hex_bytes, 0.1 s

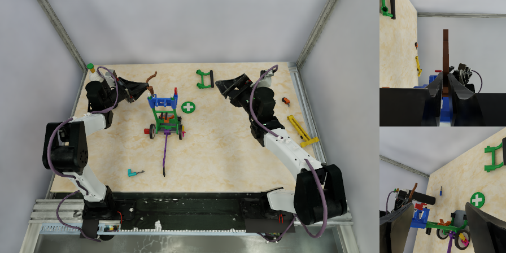R 105 682 553, -40 9 91, 55 82 16, 76. L -206 718 600, 75 1 66, 0 -100 2, 8. Camera 946, -3 87 49, 100 4 0

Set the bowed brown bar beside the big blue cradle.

80080080080080080023C8047E5801800800800FFF
